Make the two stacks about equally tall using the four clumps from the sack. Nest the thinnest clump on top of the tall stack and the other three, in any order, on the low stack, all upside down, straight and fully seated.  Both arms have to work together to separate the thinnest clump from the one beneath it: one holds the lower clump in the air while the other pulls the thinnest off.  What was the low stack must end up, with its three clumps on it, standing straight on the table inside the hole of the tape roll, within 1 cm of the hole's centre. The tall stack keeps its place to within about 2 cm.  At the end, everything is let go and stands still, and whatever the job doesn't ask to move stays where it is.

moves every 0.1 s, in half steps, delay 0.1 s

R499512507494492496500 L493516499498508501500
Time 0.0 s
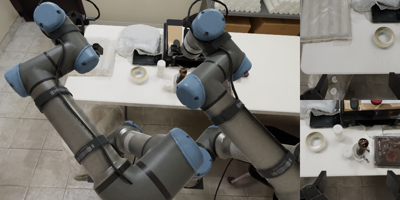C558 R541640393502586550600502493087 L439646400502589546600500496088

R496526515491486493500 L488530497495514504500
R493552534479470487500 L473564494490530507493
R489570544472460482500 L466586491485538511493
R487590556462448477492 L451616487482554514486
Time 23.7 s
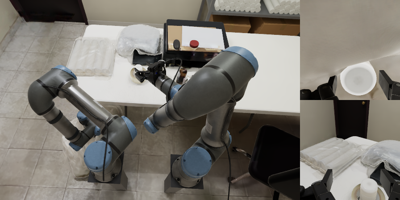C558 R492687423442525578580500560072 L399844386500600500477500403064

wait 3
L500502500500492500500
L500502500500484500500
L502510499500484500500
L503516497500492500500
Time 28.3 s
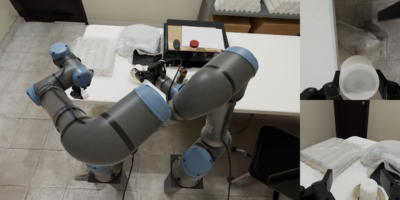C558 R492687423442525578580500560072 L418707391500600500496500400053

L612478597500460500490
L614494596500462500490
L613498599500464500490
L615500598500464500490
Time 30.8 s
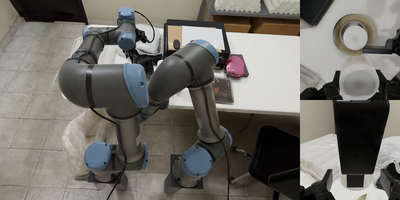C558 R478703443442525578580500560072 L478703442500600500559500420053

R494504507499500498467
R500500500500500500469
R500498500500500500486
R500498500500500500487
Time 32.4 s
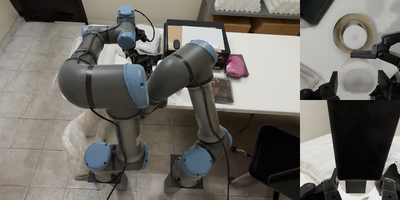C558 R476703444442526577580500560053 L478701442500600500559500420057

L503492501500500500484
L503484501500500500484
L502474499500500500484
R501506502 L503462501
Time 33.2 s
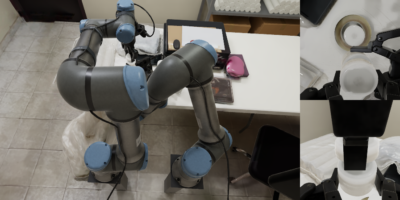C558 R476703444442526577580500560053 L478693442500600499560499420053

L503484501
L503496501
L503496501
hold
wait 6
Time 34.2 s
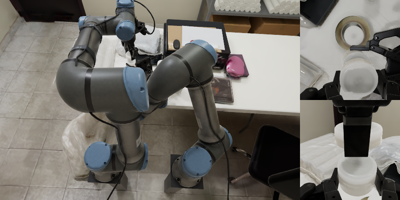C558 R476704444442526577580500560053 L478690442500600500559500420053

R512512508
R522522516
R538536527
R544542531
R538542527
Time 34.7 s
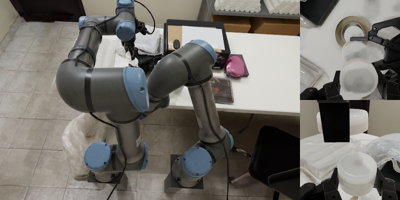C558 R481708448442526577580500560053 L478690442500600500559500420053

R525536517
R512528508
R509524505
R503522503
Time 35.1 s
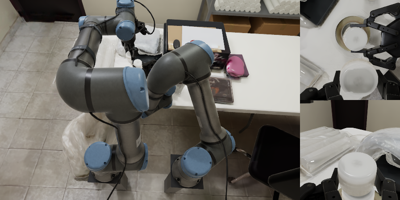C558 R486715451442526577580500560053 L478690442500600500559500420053

R502522504
R501524502
R501522502
R500514500
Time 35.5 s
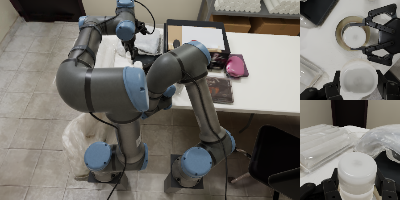C558 R486719451442526577580500560053 L478690442500600500559500420053

R500504500
hold
hold
R500502500498500501517
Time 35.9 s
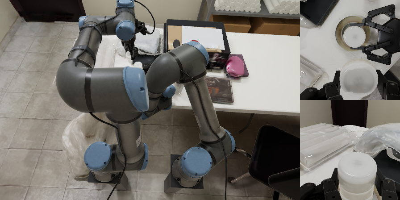C558 R486720451442526577580500560053 L478690442500600500559500420053

R500502500498500501517
R500500500498500501517 L514506503
R500498500500502500507 L531512506
R510490487 L564526511
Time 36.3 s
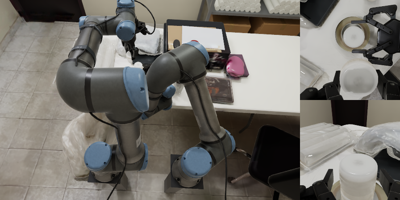C558 R486721451442526577580501560070 L480690442500600500559500420053

R519484474 L585536515
R539470448497498499500 L609546520
R554462433494498496500 L619550522
R571446417480500485500 L614548522
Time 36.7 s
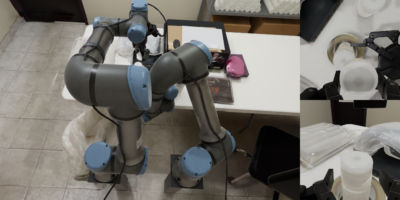C558 R491718445443528577580501560070 L496696445500600500559500420053

R578440414470500476500 L602544519
R576438419467500475500 L572532514
R565448430472500480500 L552526508
R546464450478500485500 L521514504
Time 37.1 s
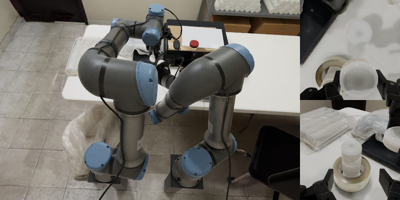C558 R504708430448548570580500560070 L513703449500600500559500420053

R532472464484500489500 L509510500
R514488483493500494500 L498504501
R506494493 L498504501
hold
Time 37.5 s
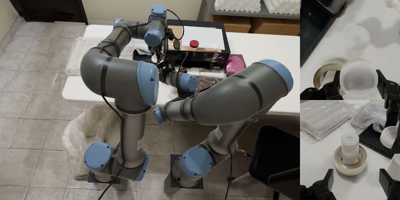C558 R510703424451557566580500559070 L515704449500600500559500420053

hold
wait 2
L512510508
L524518516
L543532525
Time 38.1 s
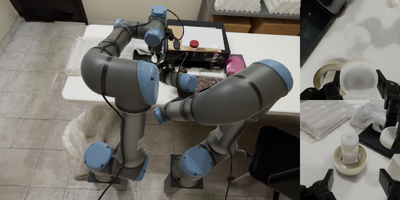C558 R510703424451557566581500559070 L516705450500600500560500420053

L550538529
L543540523
L529534516
L516528506
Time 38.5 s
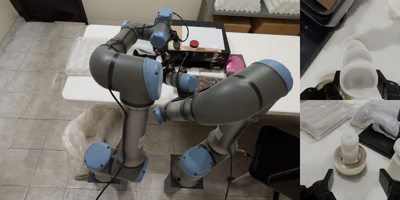C558 R510703424451557566581500559070 L523712454500600500560500420053

L511524504
L505524502
L504526498
L503526497
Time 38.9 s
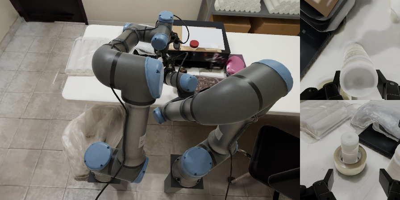C558 R510703424451557566581500559070 L525716455500600500560500420053

L503526497
L501518497
L501510497
L501504497
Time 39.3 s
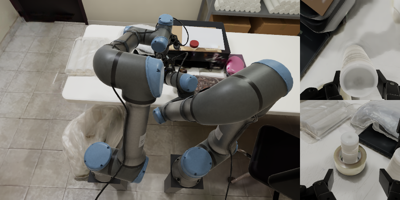C558 R510703424451557566581500559070 L525719456500600500560500420053

L501502497
L501502497
L501502497
L501502497
L501502497
L501502497
L501502497
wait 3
L501504497500500500516
L501504497500500500516
L501502497500500500516
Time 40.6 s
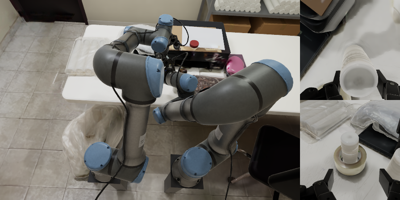C558 R510703424451557566581500559070 L525720455500600500559500420057

L502498499500500500506
L500482500
L501466502
L495432498
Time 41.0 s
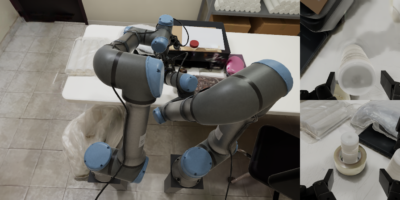C558 R510703424451557566581500559070 L525719455500600499559500420068

L488410492
L470402481502500499515
L456412474502500499515
L458436475500500500518
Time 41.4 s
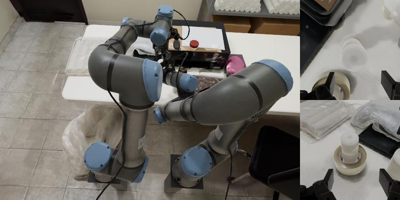C558 R510703424451557566581500559070 L522705452500600500559500420076

L472456480500500500505
L487478490
L493486499
L498496501
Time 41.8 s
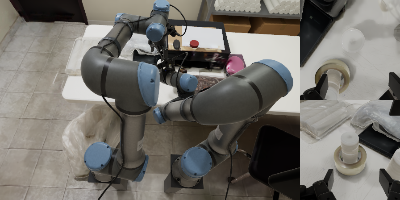C558 R510703424451557566581500559070 L518698449500600499559500419088

L498496501
L498496501
L498496501
L498496501
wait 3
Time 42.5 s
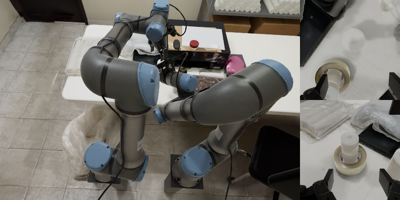C558 R510703424451557566581500559070 L517697449500600500559500420088

hold
hold
hold
hold
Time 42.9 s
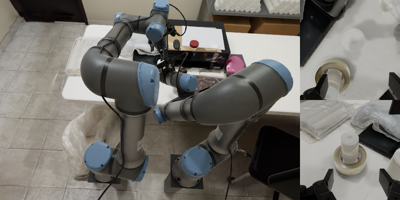C558 R510703424451557566581500559070 L517697449500600500559500420088

hold
hold
hold
hold
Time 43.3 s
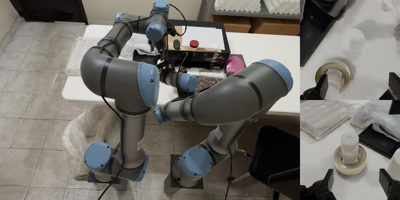C558 R510703424451557566580500559070 L517697449500600500559500420088

hold
hold
hold
hold
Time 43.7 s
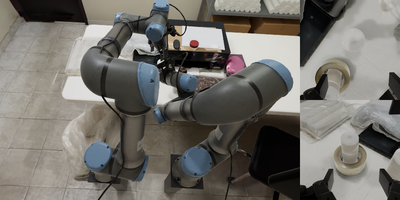C558 R510703424451557566580500559070 L517697449500600500559500420088

done
